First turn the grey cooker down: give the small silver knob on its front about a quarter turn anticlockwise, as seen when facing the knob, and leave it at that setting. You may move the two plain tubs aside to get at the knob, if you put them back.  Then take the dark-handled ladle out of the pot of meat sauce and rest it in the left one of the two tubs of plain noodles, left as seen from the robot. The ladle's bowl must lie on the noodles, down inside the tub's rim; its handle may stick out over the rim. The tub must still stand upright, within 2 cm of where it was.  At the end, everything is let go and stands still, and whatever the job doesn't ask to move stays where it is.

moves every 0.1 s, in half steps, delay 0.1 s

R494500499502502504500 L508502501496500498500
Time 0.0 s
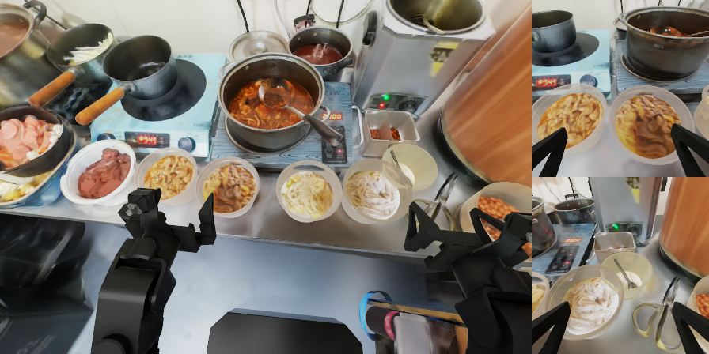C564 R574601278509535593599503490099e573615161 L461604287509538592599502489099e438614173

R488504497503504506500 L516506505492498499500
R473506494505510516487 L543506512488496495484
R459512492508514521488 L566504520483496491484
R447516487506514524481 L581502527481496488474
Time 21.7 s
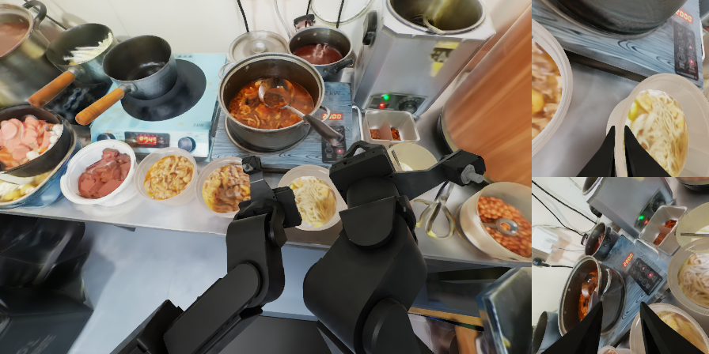C564 R536581294519544588554570453036e553605209 L506621292525573564592463507008e441605216

R508490505e515494511 L500518502e507504493
R509488511503504512505 L503520506
R513486513505504510500e501496506 L503516506e507504493
R513488507505504506500e509494509 L500514502e506504495
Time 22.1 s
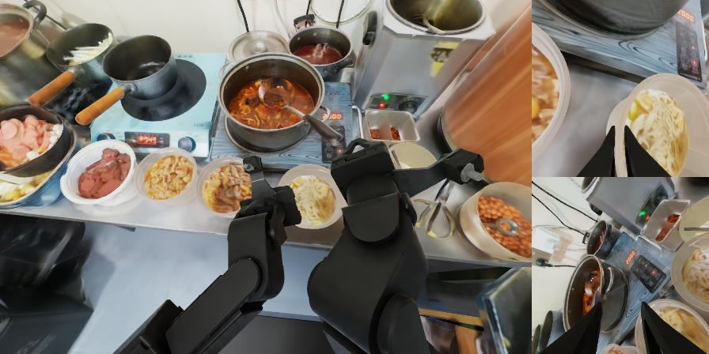C564 R537582295519545587548573452040e554605210 L506623293524573564592463508008e442605216

R507486509503502510500 L502518504
R511484509503502508500e501496508 L502516504e505504493
R513486511505504512500 L502520504
R505486510505502510500 L502516502
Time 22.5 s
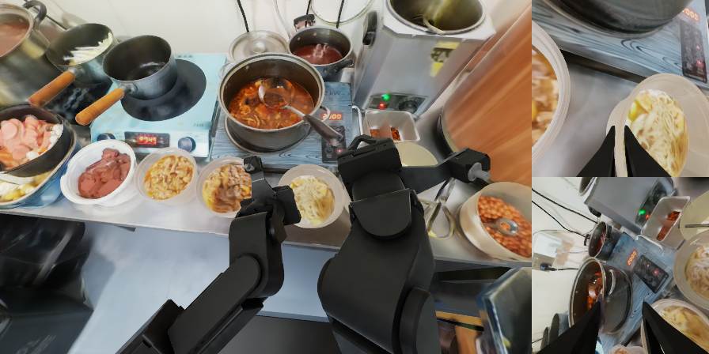C564 R538581296516545588544577453040e553605210 L506624294524573564593463507008e442605215

R502494504e503496508 L502512500e506504495
R504494504e519494514 L502508500e504502496
R510492503e525494514 L504508500e504502496
R511488511505502508500 L502510502
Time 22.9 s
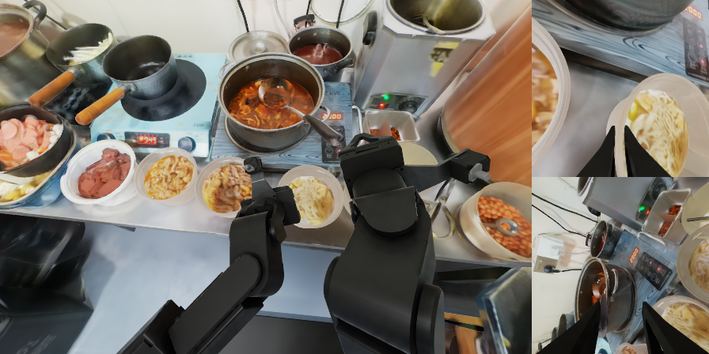C564 R537581296515546588540578452040e552605210 L506625294524573564593463508008e442605215

R509486511505502508500e499496506 L502510500e504504496
R506496503501504506500e505496508 L502508500e504502496
R501494508501502514500 L502508502
R505490510501502514500e494496505 L502506502e504502496
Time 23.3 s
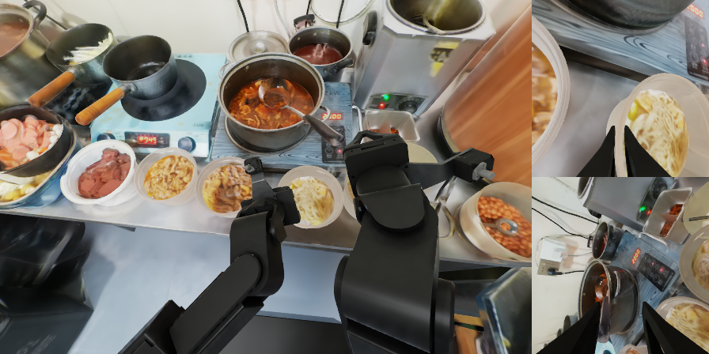C564 R538581297512546588536581453040e552605210 L506626294524573564592463508008e443606215

R507492507501506512500 L502508500
R501490506503502508500e501496506 L500506500e500502496
R498494504e511496507 L500506500e500502498
R509490507503504510500 L500506498
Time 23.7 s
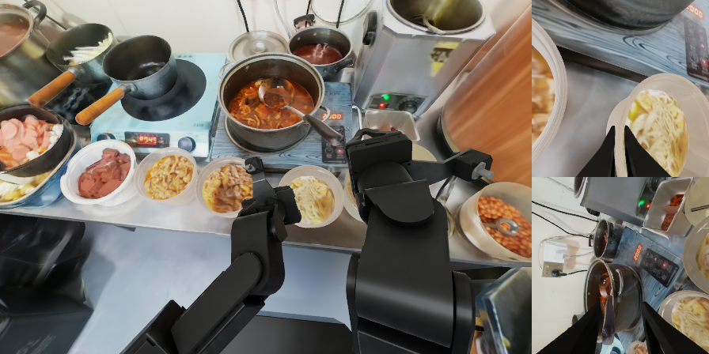C564 R537581298511546588530583453040e551605210 L506626294524573564592463508008e443606215

R509490507503502510500e500498504 L500506498e500502498
R508496503501504506500e508498505 L500506498e500502498
R501494508501502512500 L500506498
R505490510503502514500 L500504498
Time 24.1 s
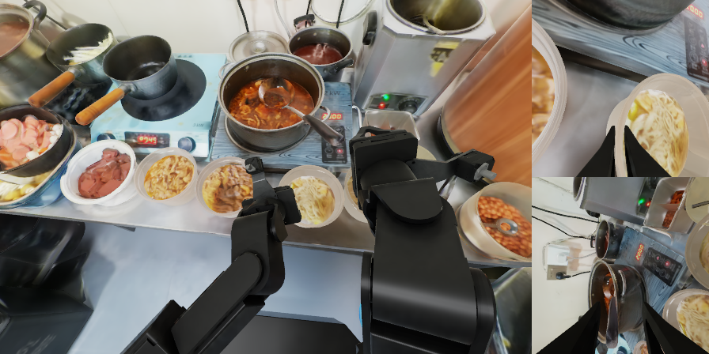C564 R538580299509546588524585453040e550605210 L506626294524573564592462508008e443606215

R507494505501504510500e496498504 Le498500498
R496494504501502508500
R503492506 L500504500500500500521
R502492504 L500502500500500500521
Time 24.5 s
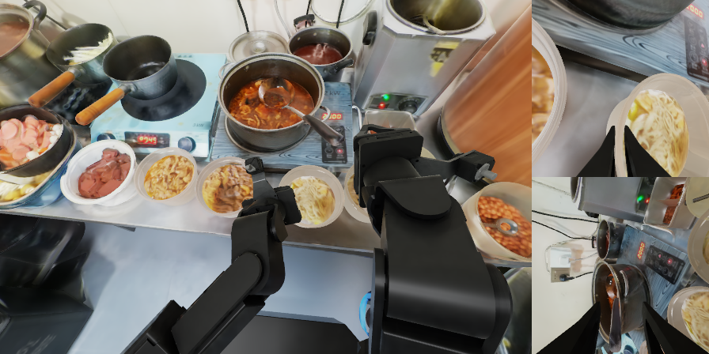C564 R539580300508546588519586453040e550605210 L507626294524573564592462508011e443606215

R498494502 L500502498500502500516
R498494504
R498494502 L494504499
R498494502 L494504499
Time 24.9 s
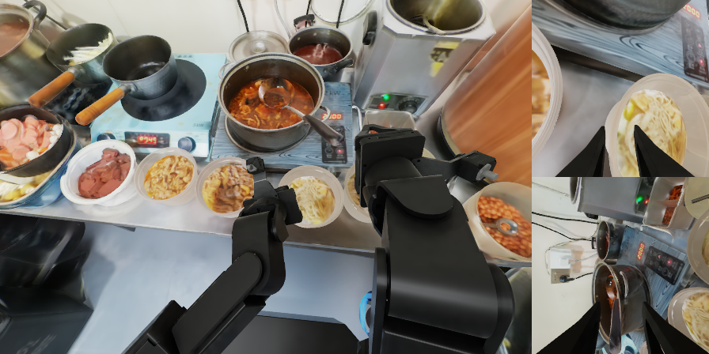C564 R539580300508546588518586453040e549605210 L507626294525573564592462507027e444606215

R498494502 L496504498
R498496502 L496504500
L496502500
L496500500
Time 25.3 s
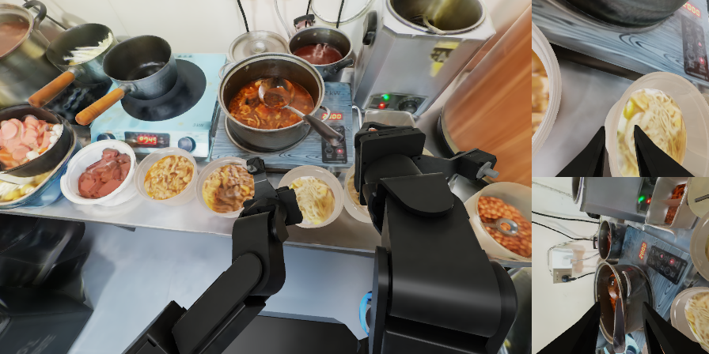C564 R539579300508545589518587454040e549604210 L507626294525573564592462507027e443606214

L494500501
L496502500
hold
hold
hold
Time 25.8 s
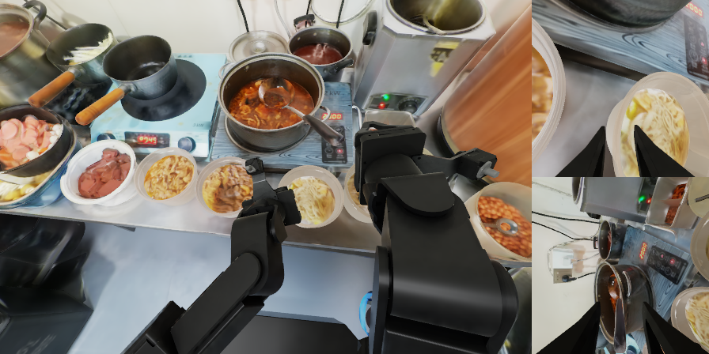C564 R539579300508545589518587454040e549604210 L507626294525573564592462507027e443606214

hold
Re508500501 Le502500500
R494502503 L498492500
Re506500501 L498492498e498498502
R490506501 L498486500
R490506501e506500499 L498484500e496498504
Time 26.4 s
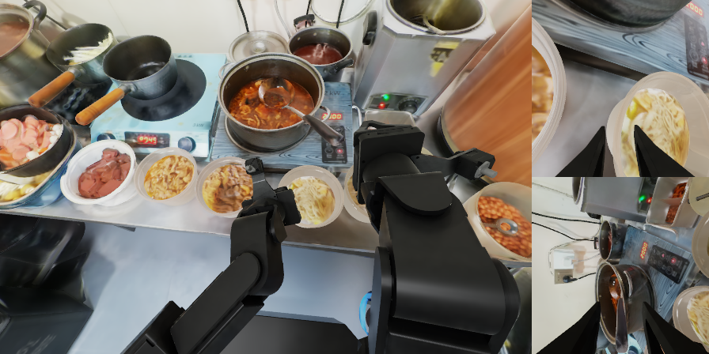C564 R538579301508545589517587454040e549604211 L506626294525573563592462508027e443606214

R494508501e514500501 L500486502e498498504
R498506502e516500503 L502488504e500498504
R482510506 L494470499
R482512504e500502498 L494470499e489492509
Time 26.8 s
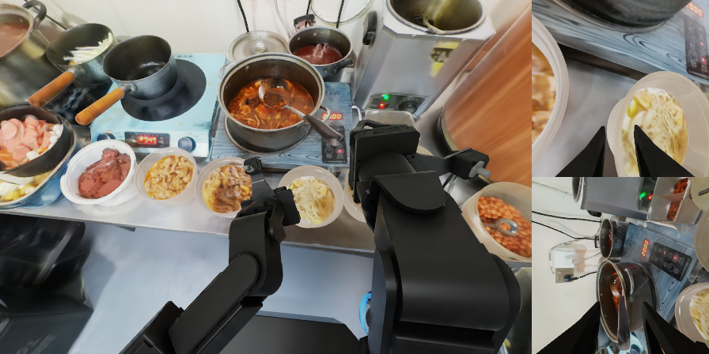C564 R538579301509544589516588455040e550604211 L505626293525574562592462509027e442606214

R482516502e508502499 L499474506506502501500e491494509
R490516501e514502501 L504486504e501496506
R496514502e516500501 L507486505e501496506
R483518508 L500468500
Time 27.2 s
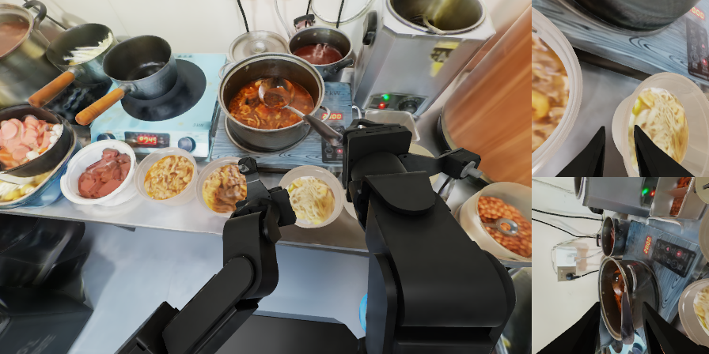C564 R535578301508544590516588456040e550604211 L504624293524574563592462509027e441605215

R482520506e502502498 L500468500e491492513
R484518501e508502499 L501470508508504499500e491492511
R472518504498496500500 L480462500508508505500
R479514508e500500498 L482468498505508506500e469486511
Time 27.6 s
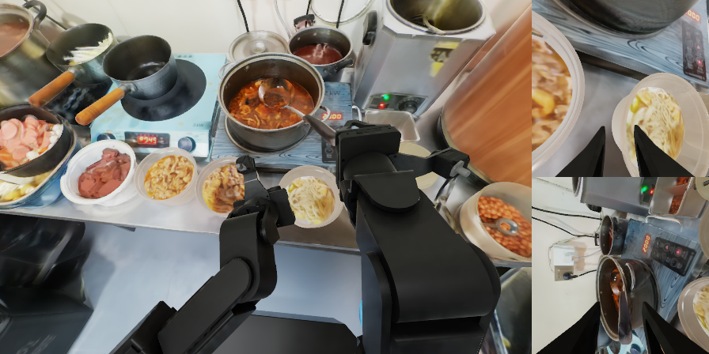C564 R533580302508543590517588456040e550604212 L502621291525575562593463507027e439604215

R484520501e508500499 L489472507508504503500e483490510
R474522504 L486462501508508503500
R474518506 L485462493506510503500
R473526510 L459454494511514509500
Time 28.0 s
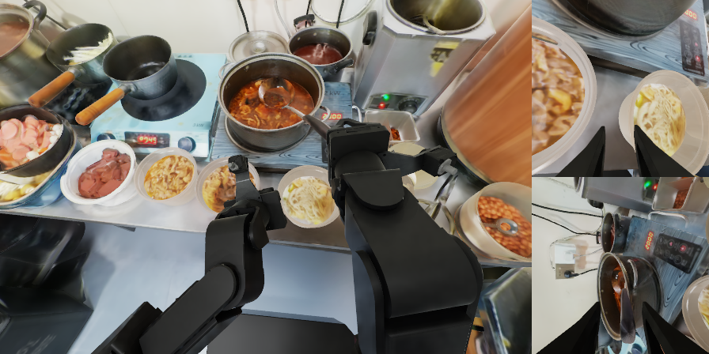C564 R530581303508544589517588455040e550603212 L498617290525574563594466503027e432602215

R476518506e504498504 L474468498509510507500e460482505
R479522508 L463464495511512509500
R487516515 L465464487509518511500
R493522517 L442458483511520513500
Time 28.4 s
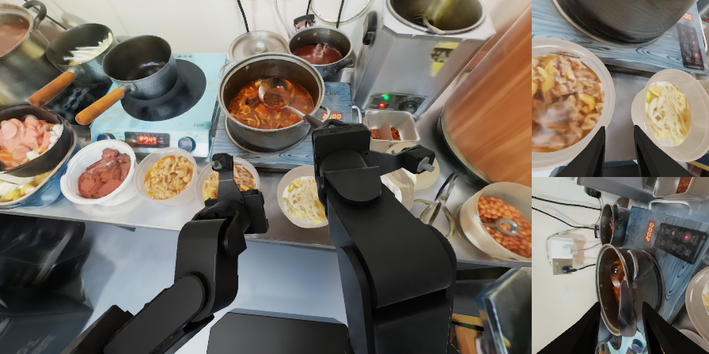C564 R526583305506544590516588456040e549603213 L490612288526572564596473492027e421598215

R493524517 L436462482509522515500
R493522517e517496511 L440462481509520513500
R497516512e523494512 L438462479509520513500
R503512510 L436464478509520513500
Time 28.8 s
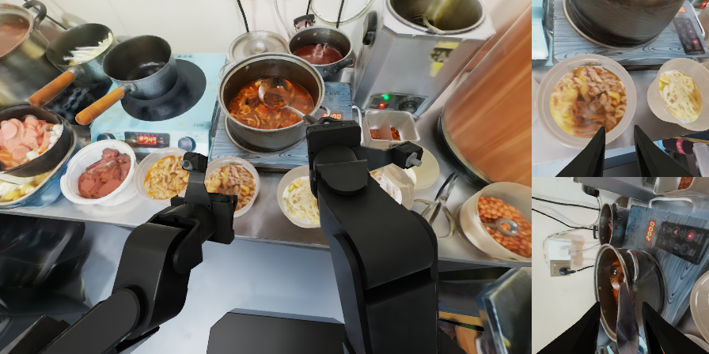C564 R524584308507544589516588455040e550602214 L478606285529572564595484475027e405589212

R505516508 L436468476509518513500
R496518502 L436468478509518513500
R498514500 L438468475507520513500
R498512500e523498506 L450476484507510511500
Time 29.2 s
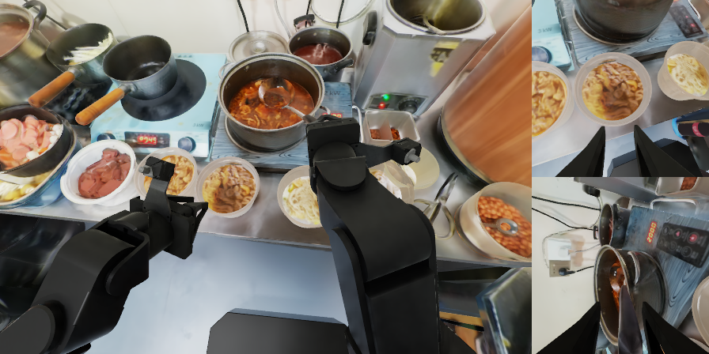C564 R525585309507544589517588455040e552602215 L465600280532571563592495460027e391579206

R498512500498500500460e527496508 L469484491505506508500
R508508503500502496460 L489488487502510504500
R502510500498500500476 L487492491
R494506499498500502489 L488494497
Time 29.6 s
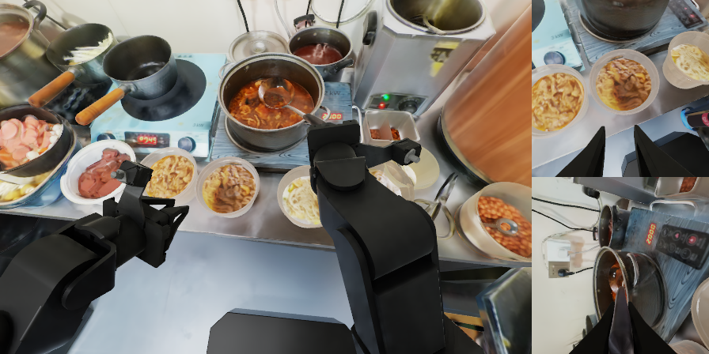C564 R525586309508544589517588455012e554602215 L460598279530571563590500457027e385573203

R496506498498500500489 L502498498
R496506498498500500489 L506500495
R500498500 L506500497
R500492500 L506500497
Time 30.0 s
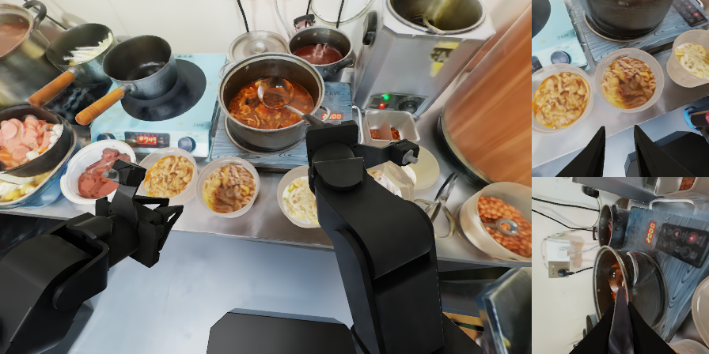C564 R525586309508544589517588455012e554601216 L459598279530571563590500457027e384571202

R500478500502500500490 L504500498
R500466500504500502490e514488517 L504500498
R498452496510500505490e517490515 L504500498
R508440497516500503490
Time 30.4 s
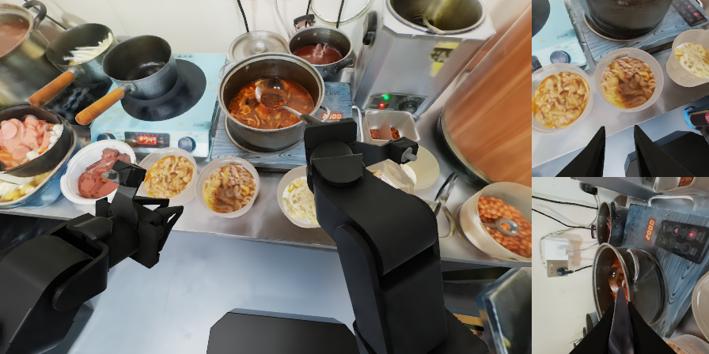C564 R524585309507546589517587454012e555600217 L459598278530571563590500456027e384571202

R505434493521500506490
R499432494523500508490
R499440494521500506490
R501460494512500505490
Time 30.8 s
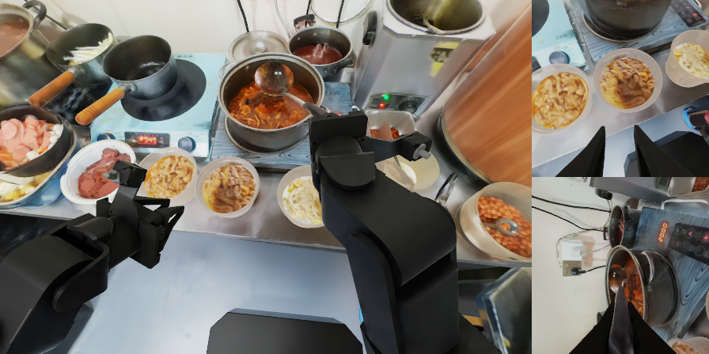C564 R524577309506538592514591462012e557600218 L460598278531571563590500456027e384572202

R501466494510500503490e521496506
R503464494512502503490e523494508
R508454497516502501490
R504450496516500505490
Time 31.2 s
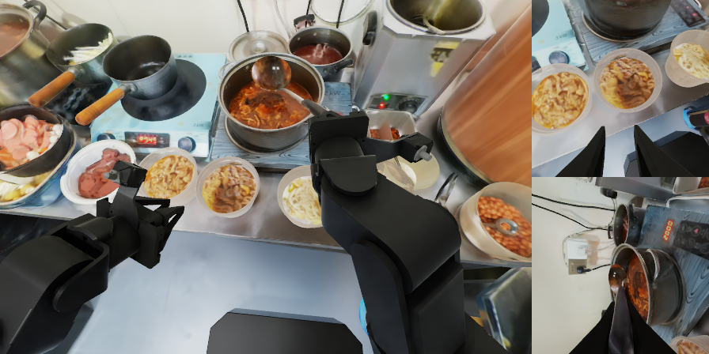C564 R525576308507535593513592464012e559600218 L460598278531571563590500456027e384572202

R497456494512498505490
R501460494512500503490
R503460494512500503490
R501464494510500503490e517494509
